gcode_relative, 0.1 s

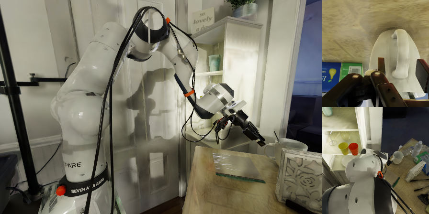R 670 -224 168, 25 -67 -70, 94 34 0, 41. Camera 4 -437 452, 52 83 -20, 84 -54 -3

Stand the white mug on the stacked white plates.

G91 G1 X1.0 Y-2.2 Z-2.9 A0.0 B0.0 C0.0 S41.3
